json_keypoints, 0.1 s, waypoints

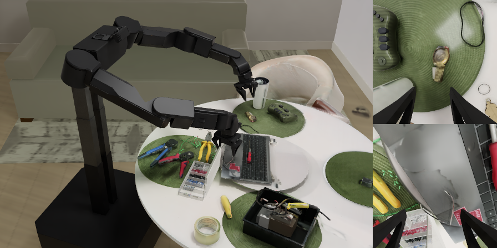R 577 -13 86, 2 -1 -100, 96 -28 2, 74. L 577 423 118, 34 -8 -94, -66 -73 -18, 46. Camera 909 -1469 1244, -28 78 -56, 94 34 0
{"right": {"points": [574.4, -12.4, 205.7, 531.9, 0.0, 84.7, 622.4, -26.1, 86.9]}, "left": {"points": [536.6, 432.4, 230.2, 555.3, 398.7, 111.8, 599.1, 447.0, 123.6]}}

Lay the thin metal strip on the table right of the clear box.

{"right": {"points": [574.8, -12.3, 208.0, 532.2, -0.8, 86.7, 623.9, -27.2, 89.5]}, "left": {"points": [535.6, 432.3, 229.5, 554.7, 397.8, 111.2, 599.6, 447.2, 123.5]}}
